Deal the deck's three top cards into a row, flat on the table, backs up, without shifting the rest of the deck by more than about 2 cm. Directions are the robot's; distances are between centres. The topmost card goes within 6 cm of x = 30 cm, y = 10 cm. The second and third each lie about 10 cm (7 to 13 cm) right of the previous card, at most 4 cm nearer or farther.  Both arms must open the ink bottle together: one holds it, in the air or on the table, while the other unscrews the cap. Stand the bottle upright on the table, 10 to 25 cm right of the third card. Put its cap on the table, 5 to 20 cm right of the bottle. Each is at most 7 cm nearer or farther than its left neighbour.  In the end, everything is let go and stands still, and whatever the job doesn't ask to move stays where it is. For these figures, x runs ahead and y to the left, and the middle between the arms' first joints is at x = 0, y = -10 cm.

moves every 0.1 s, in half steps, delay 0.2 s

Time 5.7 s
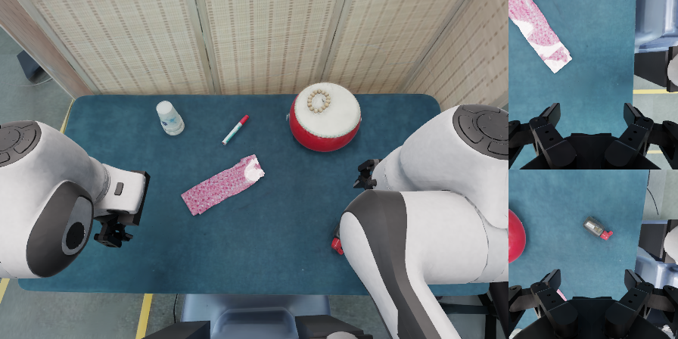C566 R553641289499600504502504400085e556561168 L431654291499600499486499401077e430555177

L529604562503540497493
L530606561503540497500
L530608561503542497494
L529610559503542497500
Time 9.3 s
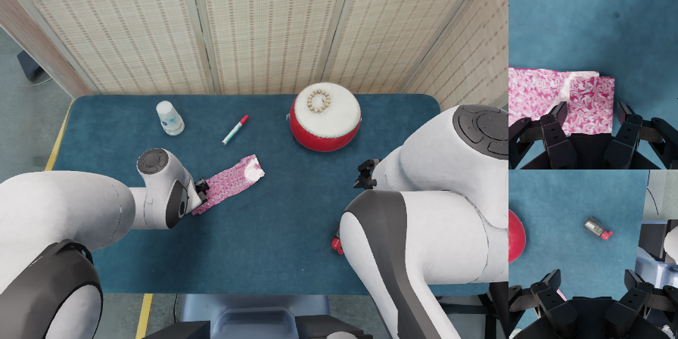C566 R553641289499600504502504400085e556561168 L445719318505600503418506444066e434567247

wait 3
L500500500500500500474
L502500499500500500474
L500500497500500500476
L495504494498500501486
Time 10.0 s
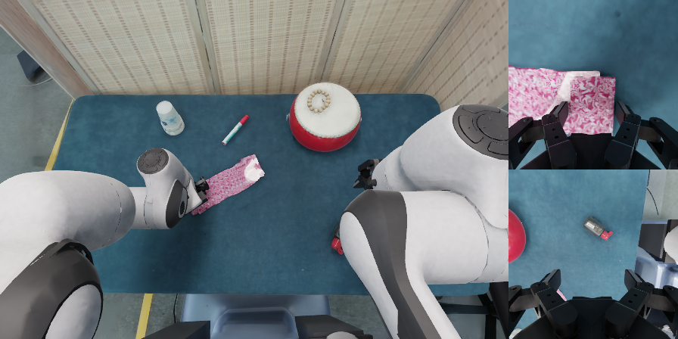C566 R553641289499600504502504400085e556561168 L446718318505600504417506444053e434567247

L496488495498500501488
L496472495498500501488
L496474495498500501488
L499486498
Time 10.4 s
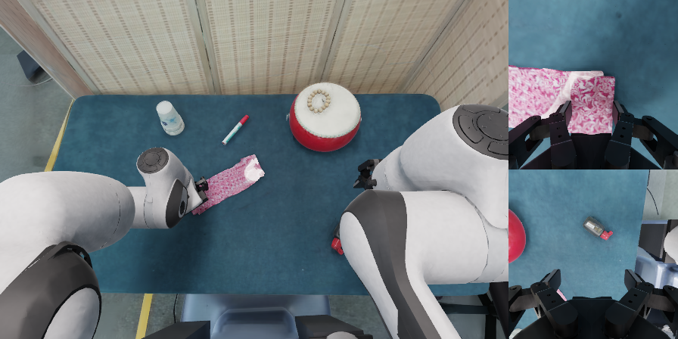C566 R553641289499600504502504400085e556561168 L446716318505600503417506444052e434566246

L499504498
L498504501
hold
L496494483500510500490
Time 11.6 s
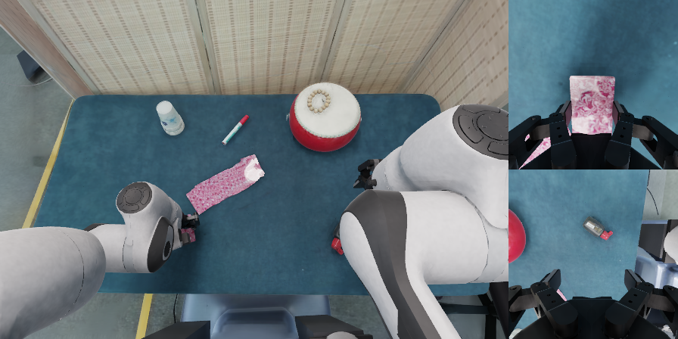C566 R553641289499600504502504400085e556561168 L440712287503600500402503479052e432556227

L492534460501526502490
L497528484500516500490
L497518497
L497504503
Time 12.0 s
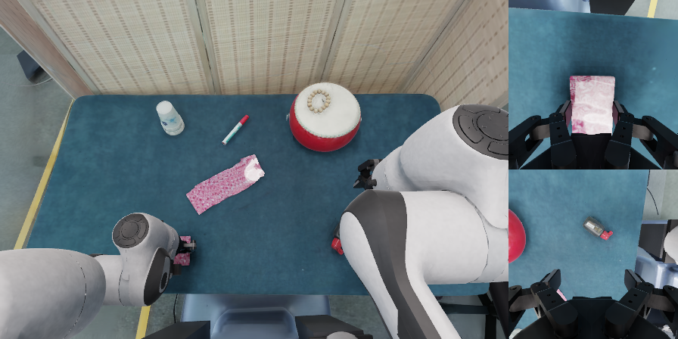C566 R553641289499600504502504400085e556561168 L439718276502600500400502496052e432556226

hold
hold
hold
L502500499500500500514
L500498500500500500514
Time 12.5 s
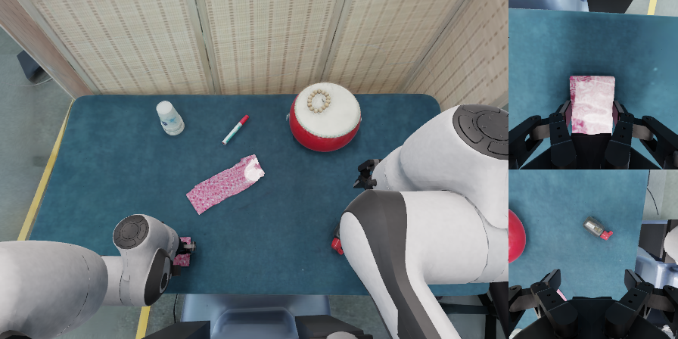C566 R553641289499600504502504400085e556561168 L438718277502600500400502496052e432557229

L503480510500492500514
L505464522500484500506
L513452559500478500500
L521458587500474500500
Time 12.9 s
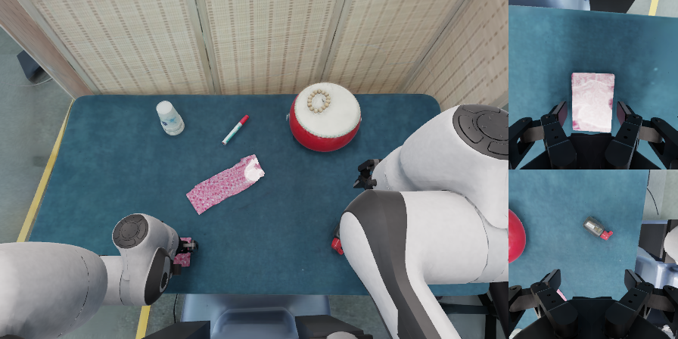C566 R553641289499600504502504400085e556561168 L439715279502600501400503491065e432556227

L526476612499470498500
L524488616499470498500
L523502614499470498500
L522506610499470498500
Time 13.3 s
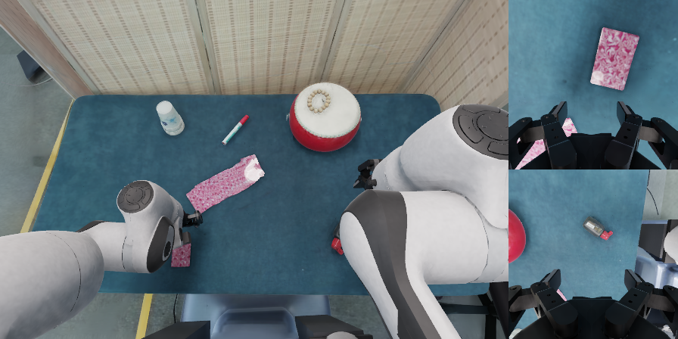C566 R553641289499600504502504400085e556561168 L444708299503600502405504470065e432557229

L519514588499470498500
L514520572500472500500
L507522539500478500500
L501520523500480500500
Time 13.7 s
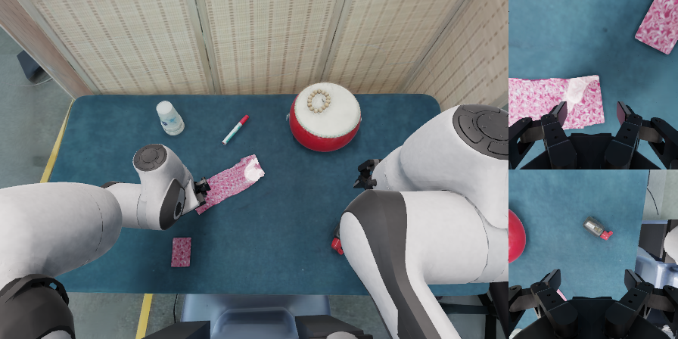C566 R553641289499600504502504400085e556561168 L448711318504600503414505450065e433563240

L498510507500488500500
L498502504
hold
hold
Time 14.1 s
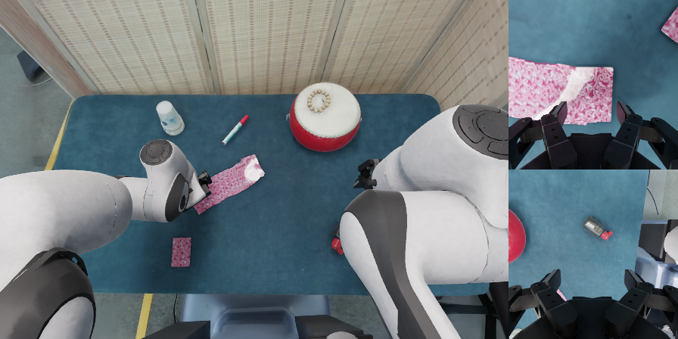C566 R553641289499600504502504400085e556561168 L448714321504600503418505442065e434565245

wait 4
L502504496
L504508492
L504512489
L505512490
L505512493
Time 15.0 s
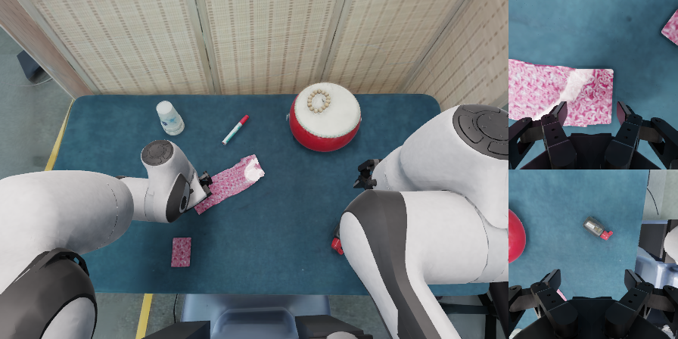C566 R553641289499600504502504400085e556561168 L449715320504600503419505442065e434566245

L503512497
L500514500
L498516501
L500512503
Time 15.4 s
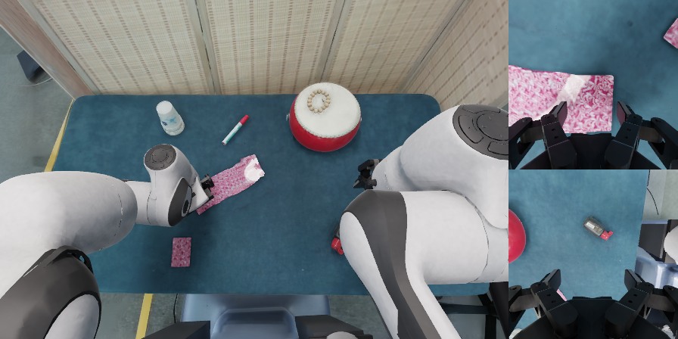C566 R553641289499600504502504400085e556561168 L449717318504600503419505442065e435566246

L500510503
L500508503
L498510501
L500510503
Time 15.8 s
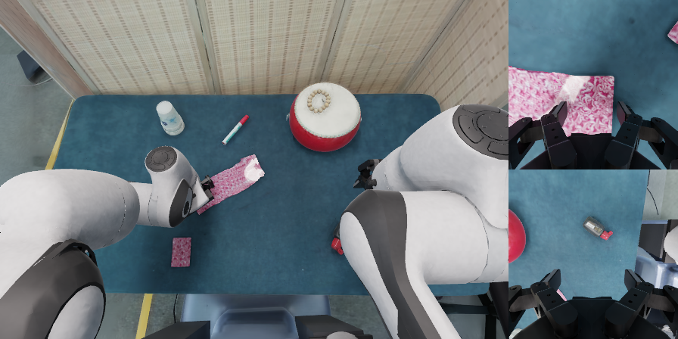C566 R553641289499600504502504400085e556561168 L449719319504600503419505442065e435567248

L500500500
hold
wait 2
L500500500500500500474
L500498500500500500474
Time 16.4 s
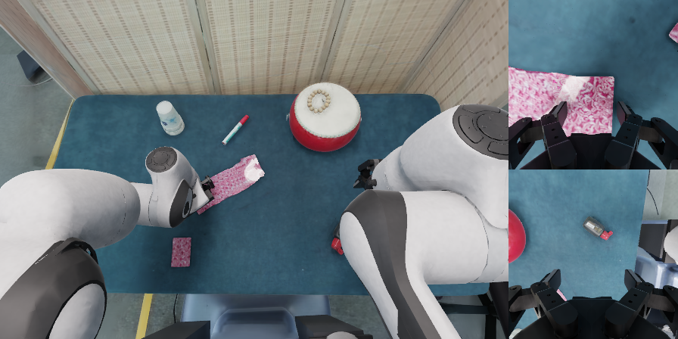C566 R553641289499600504502504400085e556561168 L449719319504600503419505442065e435567248

L500498500500500500477
L499504496498500501487
L499488496498500501488
L499470496499500498488
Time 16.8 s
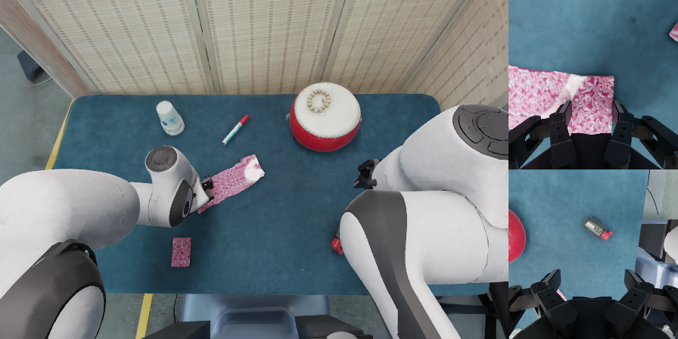C566 R553641289499600504502504400085e556561168 L450718319504600503419505442052e434566246

L499472498499500498488
L498482501
hold
L504502502
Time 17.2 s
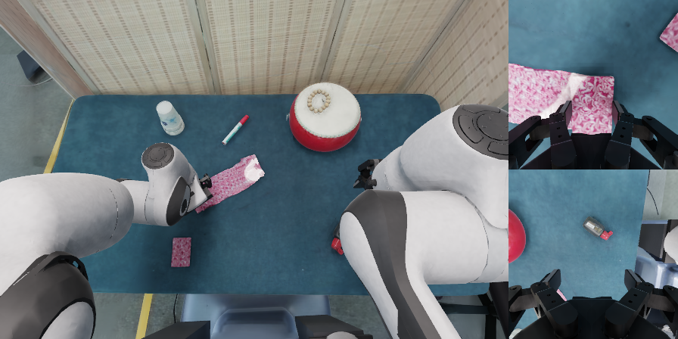C566 R553641289499600504502504400085e556561168 L449714318504600502419505442052e434565244

L504498505
L503498503
hold
hold
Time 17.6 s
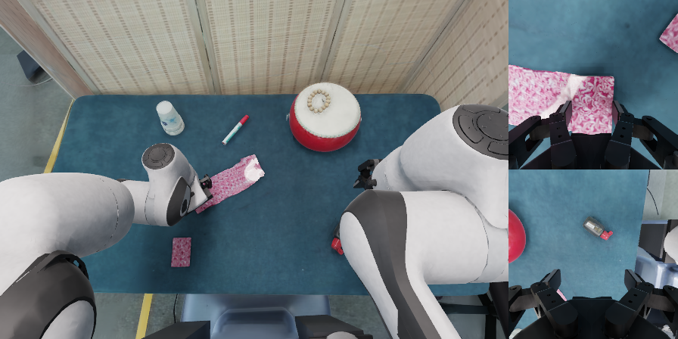C566 R553641289499600504502504400085e556561168 L449715318504600502419505442052e434565244

L509492482501510502490
L513484463501520502490
L526478423500528503490
L533476399498532501490
L538486384500536503490
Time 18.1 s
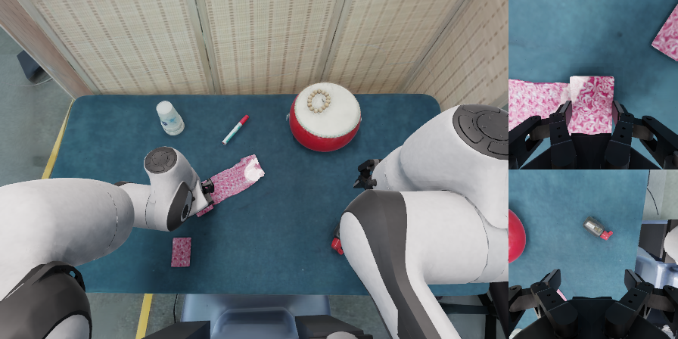C566 R553641289499600504502504400085e556561168 L452712311504600502412504453052e435562239

L540494383501536502490
L535510392501536502490
L532520405501534502490
L522530437501528502490
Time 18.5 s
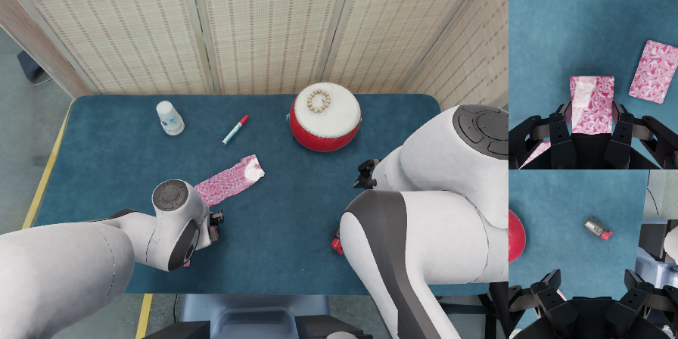C566 R553641289499600504502504400085e556561168 L460711288503600501402503479052e437557229

L514536457498526501490
L504528483498514501490
L500518497
L501504504
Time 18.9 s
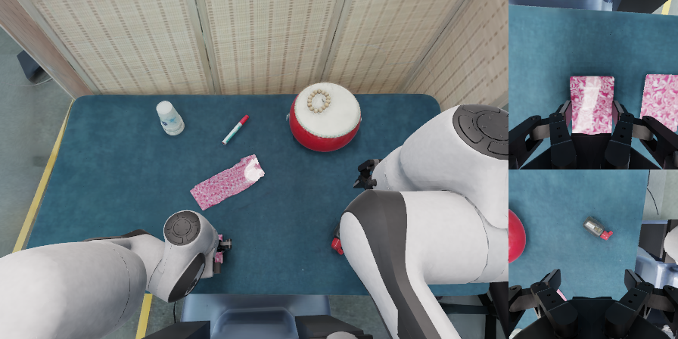C566 R553641289499600504502504400085e556561168 L464718277502600499400502496052e438557229

hold
hold
hold
L500500500500502500514
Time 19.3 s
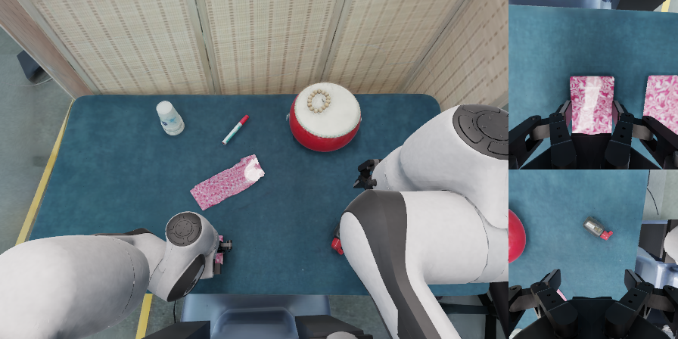C566 R553641289499600504502504400085e556561168 L464718278502600500400502496052e439558231

L500498500500500500514
L498480510502492499514
L494464521502482499506
L484452558500478500500
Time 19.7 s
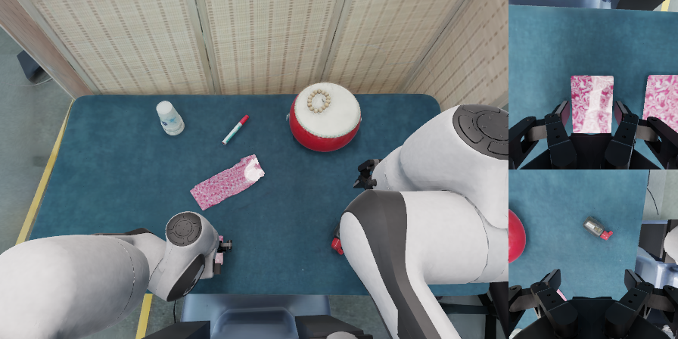C566 R553641289499600504502504400085e556561168 L464717278502600500400502494065e438558230

L475456589497474500500
L472474615499470498500
L469488615499470498500
L474504608499470498500
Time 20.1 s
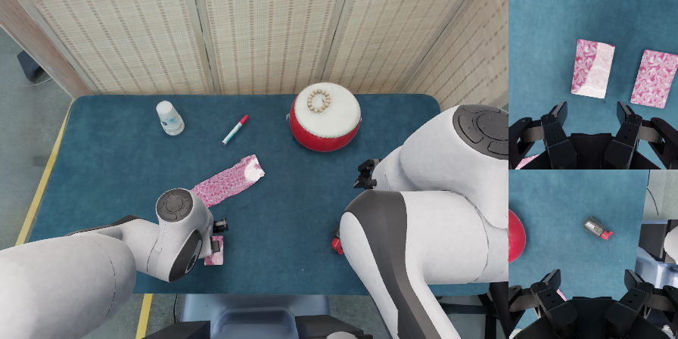C566 R553641289499600504502504400085e556561168 L459708295503600501403503474065e436557229

L474506608499470498500
L477514590500470500500
L481520571500472500500
L493522538499476498500
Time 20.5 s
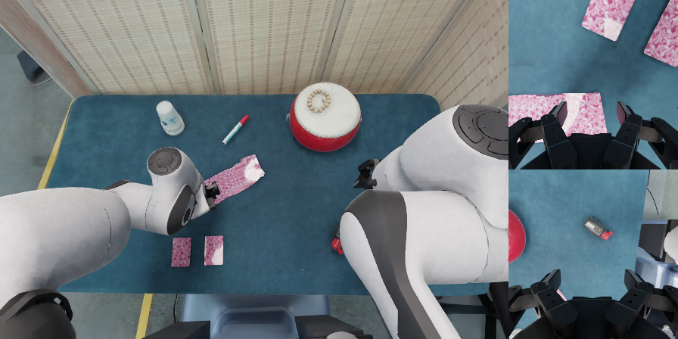C566 R553641289499600504502504400085e556561168 L453710317503600503412504453065e434562239

L498518523499480498500
L501510504500490500500
hold
hold
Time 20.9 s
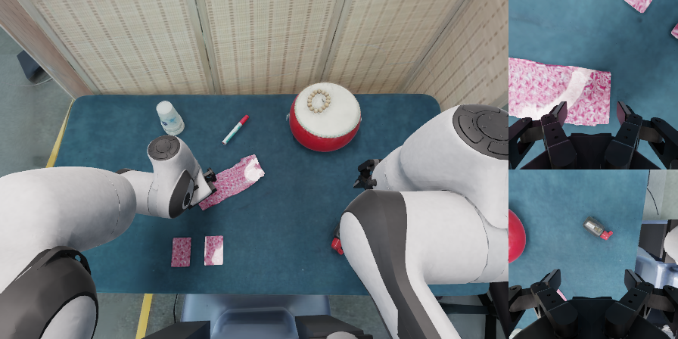C566 R553641289499600504502504400085e556561168 L452714323504600503419504441065e434566246

hold
hold
hold
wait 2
L502504499
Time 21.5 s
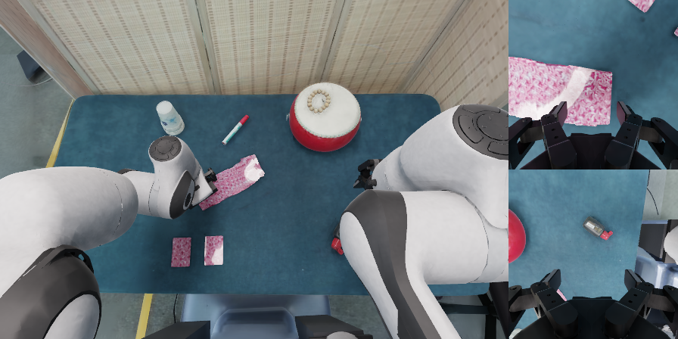C566 R553641289499600504502504400085e556561168 L452714323503600503419504441065e435566246

L504510499
L504516499
L503516500
L501516502
L500514503
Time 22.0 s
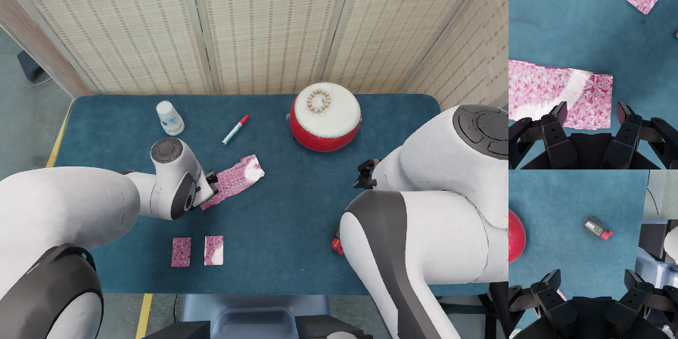C566 R553641289499600504502504400085e556561168 L453716322503600503419504441065e435567247

L501514504
L501514504
L500510503
L500510503
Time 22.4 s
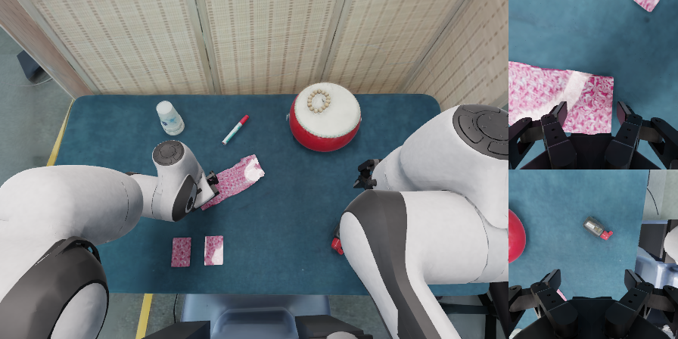C566 R553641289499600504502504400085e556561168 L453718322503600503419504441065e435568249

L500510503
L500510503
L500510503
L500500500
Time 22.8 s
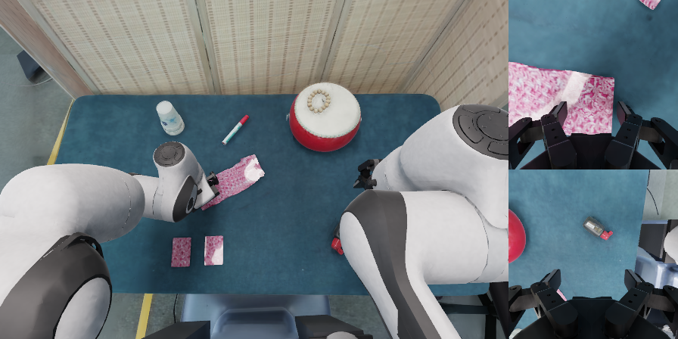C566 R553641289499600504502504400085e556561168 L453719322503600503419504441065e435569250

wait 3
L500500500500500500474
L500498500500500500474
L500500500500500500477
L500504500500500500487
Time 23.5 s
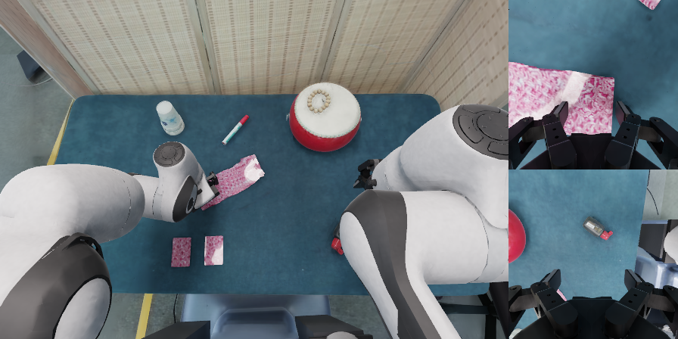C566 R553641289499600504502504400085e556561168 L453718322503600503419504441053e435569249

L500488500500500500488
L500470500500500500488
L500472500500500500488
L500484497
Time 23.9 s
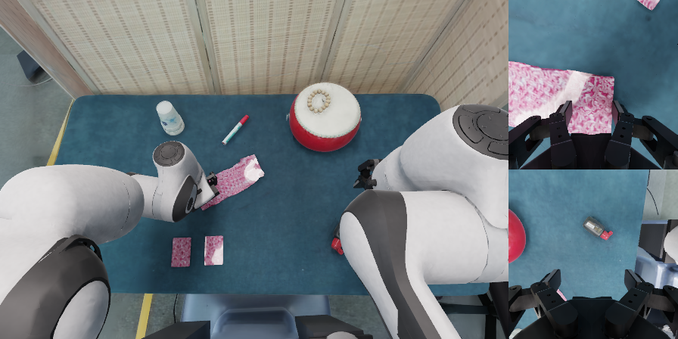C566 R553641289499600504502504400085e556561168 L452715322503600503419504442052e435568248

L500504497
L502504499
hold
hold
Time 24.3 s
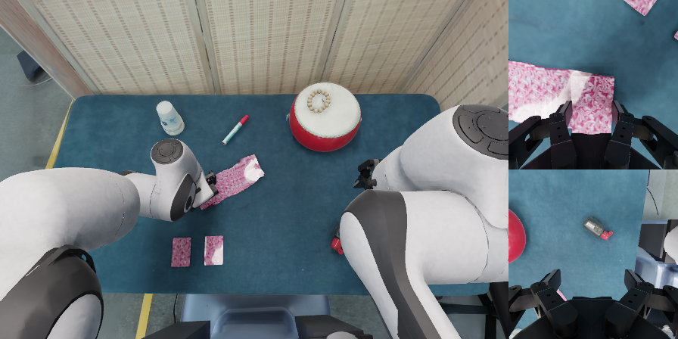C566 R553641289499600504502504400085e556561168 L452715321503600503419504442052e435566246

hold
L514492486500508500490
L528488468498518501490
L551482436498524501490
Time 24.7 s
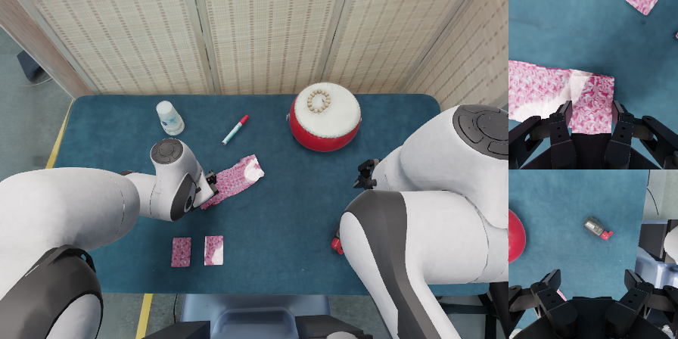C566 R553641289499600504502504400085e556561168 L453714321503600503418505443052e435565245

L564480417498526501490
L575486406498530501490
L578490406500532500490
L576500407500530500490
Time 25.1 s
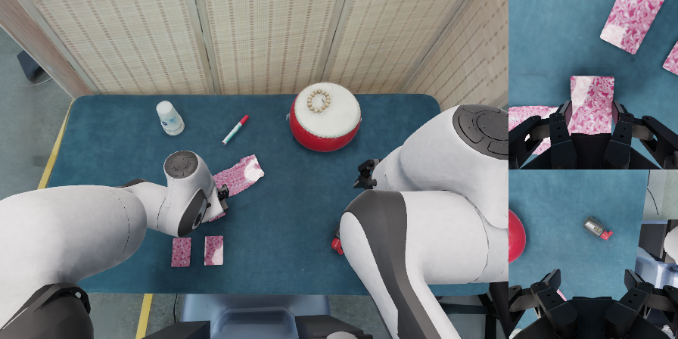C566 R553641289499600504502504400085e556561168 L466711306503600501408503461052e438562238

L573504407501530502490
L567514415500530503490
L563518426500528503490
L543528448500522500490
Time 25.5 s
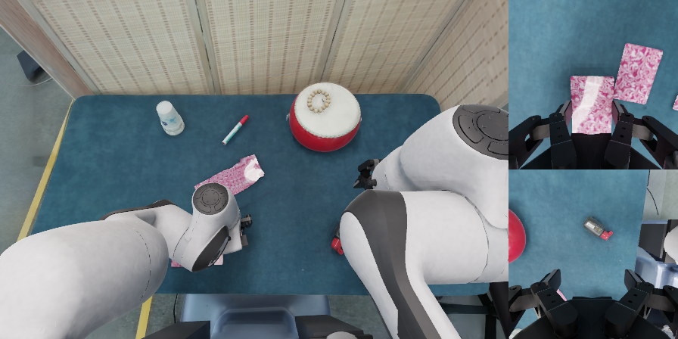C566 R553641289499600504502504400085e556561168 L482712287502600500401502483052e442559232

L531536466500518500490
L511530485500510500490
L504518499
L501504504
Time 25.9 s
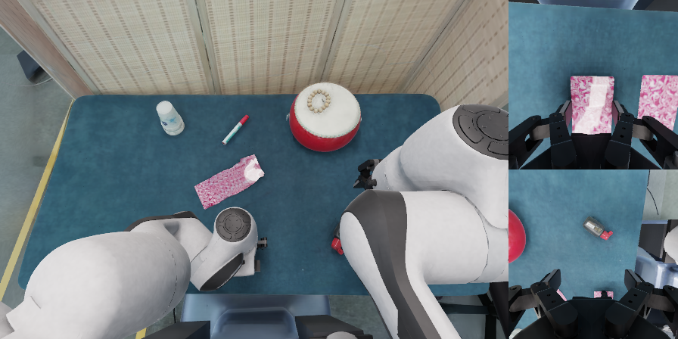C566 R553641289499600504502504400085e556561168 L489718278502600499400501497052e446560233

hold
hold
hold
hold
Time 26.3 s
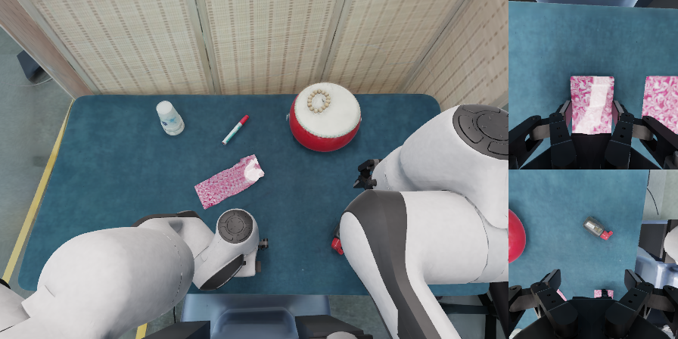C566 R553641289499600504502504400085e556561168 L489718278501600499400501497052e447561234

R509518495500488497500 L500500500500500500514
R517538489499478493500 L500498500500500500514
R522580486501470489500 L500478500500500500514
R521604488501466489500 L500460500500500500506
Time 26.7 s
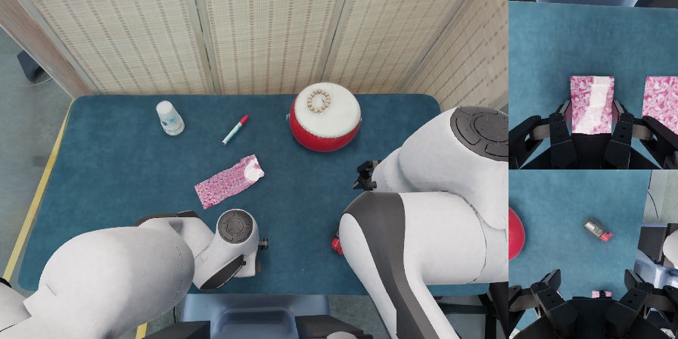C566 R554645288501600503510503401085e557560168 L489718278501600499400501497059e446560233

R519622489502462487500 L499424498
R519622495502460487500 L496404495
R516622497505458488500 L496390495
R515624496505456490500 L498388494497500503500
